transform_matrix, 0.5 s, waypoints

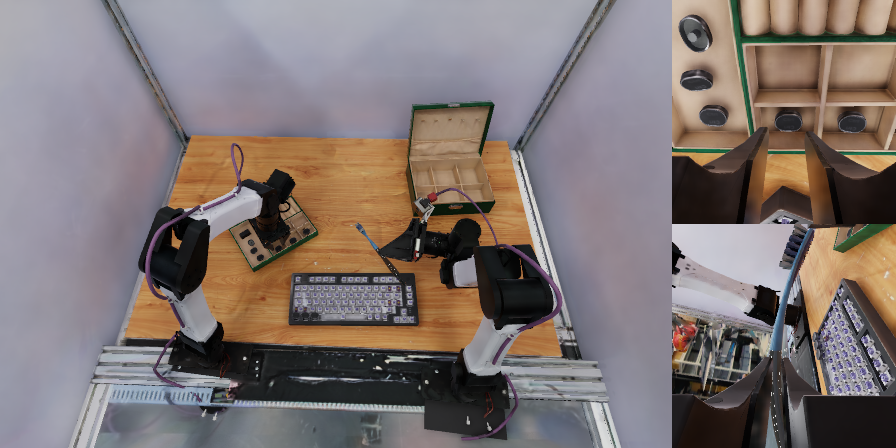R 266 -91 150, 7 100 2, 32 -1 -95, 9. L 310 206 40, 18 17 -97, 65 -76 -2, 27. Camera -146 -47 954, 50 9 -86, 13 -99 -3
right matrix: 0.944 0.324 0.068 0.266 -0.069 -0.007 0.998 -0.091 0.324 -0.946 0.016 0.150; gripper: 0.009
left matrix: 0.739 0.650 0.176 0.310 0.628 -0.759 0.171 0.206 0.245 -0.016 -0.969 0.040; gripper: 0.027

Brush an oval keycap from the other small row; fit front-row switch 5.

right matrix: 0.945 0.323 0.057 0.264 -0.059 -0.004 0.998 -0.089 0.323 -0.946 0.015 0.150; gripper: 0.000
left matrix: 0.742 0.647 0.175 0.310 0.625 -0.762 0.167 0.206 0.242 -0.015 -0.970 0.022
